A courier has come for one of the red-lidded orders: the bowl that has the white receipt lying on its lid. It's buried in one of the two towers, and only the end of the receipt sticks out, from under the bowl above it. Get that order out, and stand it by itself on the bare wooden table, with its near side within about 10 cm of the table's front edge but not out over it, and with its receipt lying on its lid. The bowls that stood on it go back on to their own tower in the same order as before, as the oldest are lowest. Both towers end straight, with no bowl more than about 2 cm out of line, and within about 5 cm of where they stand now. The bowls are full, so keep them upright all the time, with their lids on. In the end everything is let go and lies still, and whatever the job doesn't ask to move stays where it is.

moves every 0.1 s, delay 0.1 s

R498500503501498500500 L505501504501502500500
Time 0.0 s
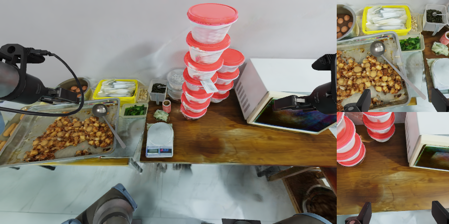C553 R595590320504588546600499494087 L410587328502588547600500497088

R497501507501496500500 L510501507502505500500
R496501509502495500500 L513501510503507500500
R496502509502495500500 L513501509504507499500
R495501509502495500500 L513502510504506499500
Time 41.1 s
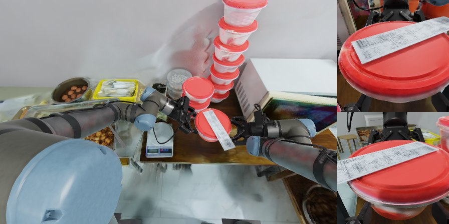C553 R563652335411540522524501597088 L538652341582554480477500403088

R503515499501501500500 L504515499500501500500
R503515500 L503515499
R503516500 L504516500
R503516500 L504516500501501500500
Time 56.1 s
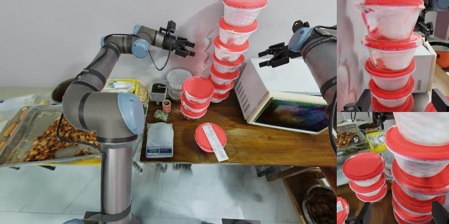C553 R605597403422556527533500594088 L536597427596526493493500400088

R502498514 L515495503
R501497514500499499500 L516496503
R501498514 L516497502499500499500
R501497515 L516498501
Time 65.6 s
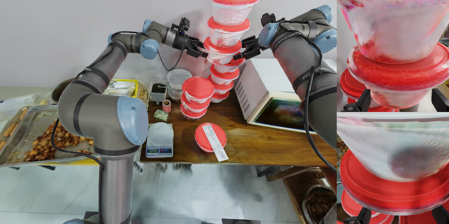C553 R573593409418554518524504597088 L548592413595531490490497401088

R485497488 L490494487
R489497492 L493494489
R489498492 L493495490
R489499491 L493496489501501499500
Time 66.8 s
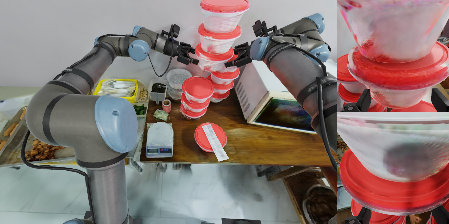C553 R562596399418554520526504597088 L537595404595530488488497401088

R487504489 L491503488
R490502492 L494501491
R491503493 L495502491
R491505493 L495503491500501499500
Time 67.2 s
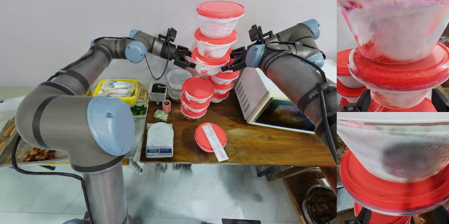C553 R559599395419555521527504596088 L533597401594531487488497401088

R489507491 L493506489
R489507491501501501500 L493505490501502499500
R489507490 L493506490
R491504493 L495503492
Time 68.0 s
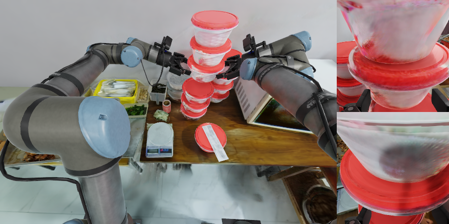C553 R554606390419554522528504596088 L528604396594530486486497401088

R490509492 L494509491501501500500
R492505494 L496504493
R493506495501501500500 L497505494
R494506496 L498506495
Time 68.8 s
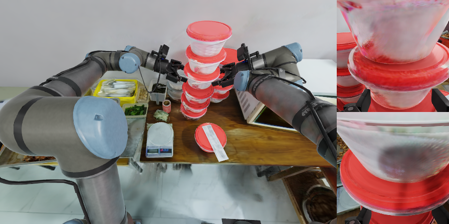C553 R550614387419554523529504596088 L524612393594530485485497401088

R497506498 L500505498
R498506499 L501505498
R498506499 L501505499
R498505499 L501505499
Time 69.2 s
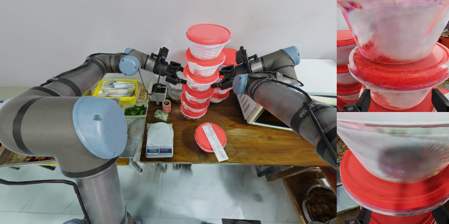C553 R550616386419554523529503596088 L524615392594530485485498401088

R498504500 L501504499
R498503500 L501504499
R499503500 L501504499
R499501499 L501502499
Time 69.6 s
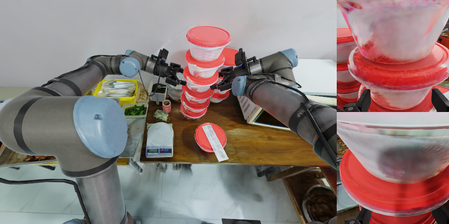C553 R549619386419554523529503596088 L524617392594530485485498401088

R499501499 L501502499
R499501499 L501502499
R499502500 L501503499
R499502500 L501503500
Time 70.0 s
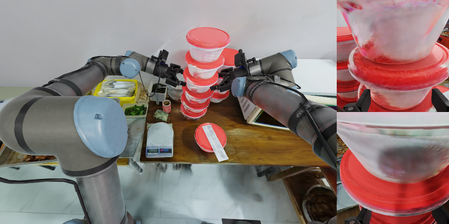C553 R549620386419554523529503596088 L524618392594530485485498401088

R499502500 L501503500
R499502499 L501503499
R499502499 L501503499
R500503499 L501503499
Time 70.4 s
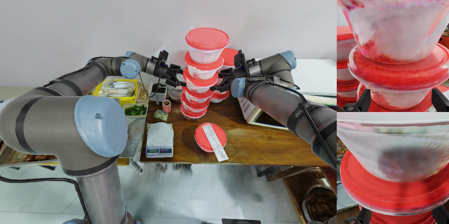C553 R549620386419554523529503596088 L524619392594530485485498401088

R500503500 L501502500
R500504500 L500503500
R501504500 L500503500
R501504499 L499504500
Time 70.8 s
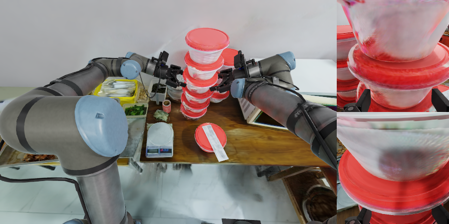C553 R549621386419554523529503596088 L524619392594530485485498401088

R501504499 L499503500
R501503499 L499503500
R501502499 L499502500
hold
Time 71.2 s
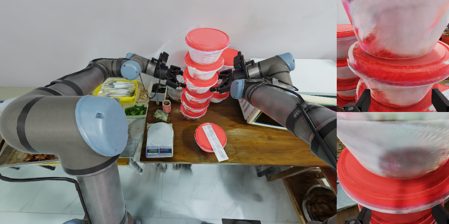C553 R549622386419554523529503596088 L524620392594530485485498401088

hold
hold
hold
R505498499 L494500501
R511495497 L489499502
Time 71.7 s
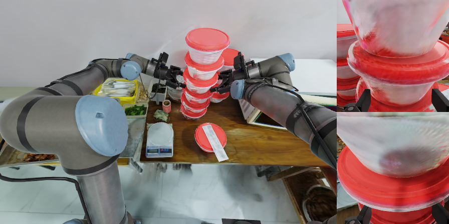C553 R550622386419554523529503596088 L524621392594530485485498401088

R515493496 L484498503
R512493497 L488497503
R511493497 L487496502
R512493497 L488496502500501500500
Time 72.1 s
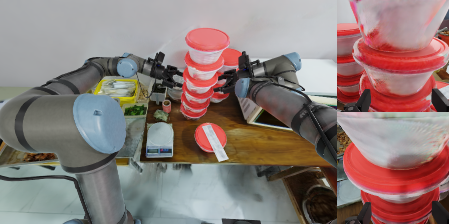C553 R554621385419554523529503596088 L519620393594530485485498401088

R513492497 L486496503
R512493497501499500500 L488495503
R510494497 L488497502
R510494498 L489497502501500500500
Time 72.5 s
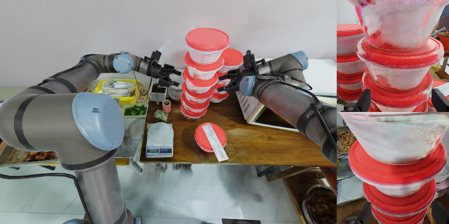C553 R558619383419554522528503596088 L514619393594530484484498401088

R509495498 L491497502
R508494499 L492497502
R507495498501500500500 L493496501
R505496499 L494497501
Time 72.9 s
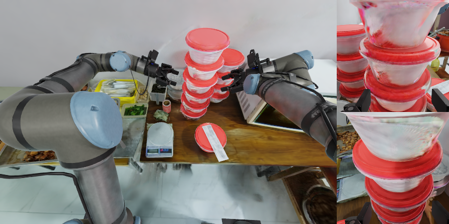C553 R561618383419554522528503596088 L511618394594530485485498401088

R505497499 L495497501
R505498499 L495497501
R505498499501499499500 L495496501
R505497499 L496497500501501500500
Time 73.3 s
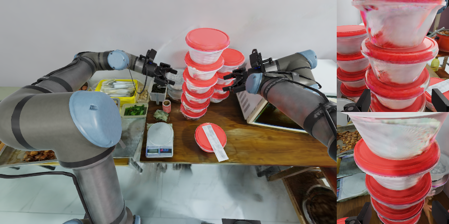C553 R563617382419554523528502596088 L510618394594530485485498401088

R504497499 L497497501
R504497499 L497497501
R503497500 L497498501
R503497500 L497498500
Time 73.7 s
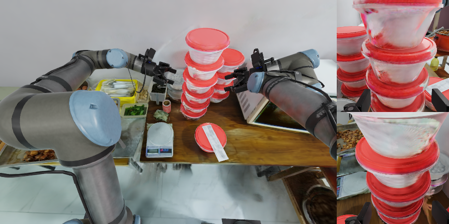C553 R565617382419554522527501596088 L508617395594530484484499401088

R503497500 L497498500
R503498499 L497497500
R503498500 L497497501
R503498500 L498497501
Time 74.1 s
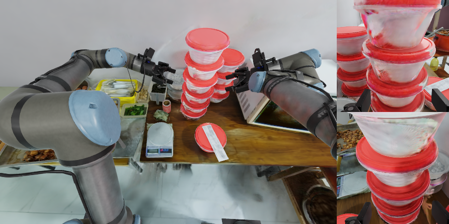C553 R566617381419554522527501596088 L507616395594530484484499401088

R503497500 L498498501
R503498500 L498499500
R503498500 L497498500
R503498500 L497498500
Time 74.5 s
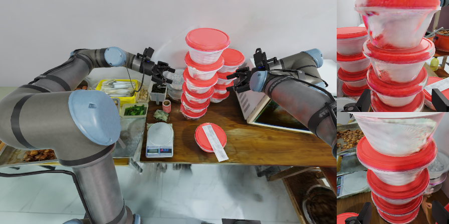C553 R567616381419554522527501596088 L506616395594530484484499401088

R503498499 L497497501
R502498500 L498498501
R501498500 L499498500
hold
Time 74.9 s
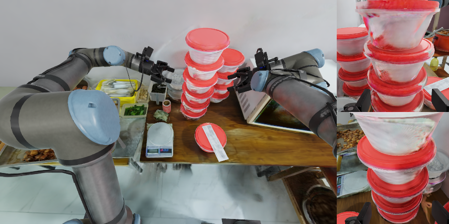C553 R568616381419554522527501596088 L506615395594530484484499401088

hold
hold
hold
hold
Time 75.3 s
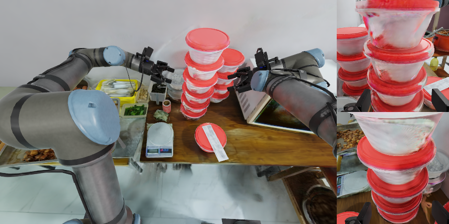C553 R568616381419554522527501596088 L506615395594530484484499401088

hold
hold
hold
hold
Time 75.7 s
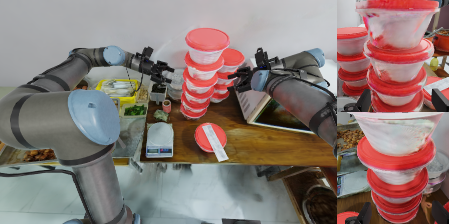C553 R568616381419554522527501596088 L506615395594530484484499401088

hold
hold
hold
hold
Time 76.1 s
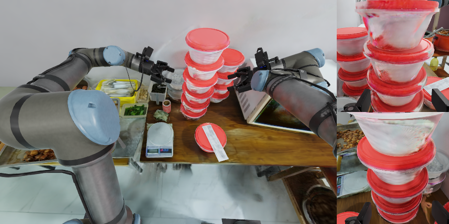C553 R568616381419554522527501596088 L506615395594530484484499401088

done
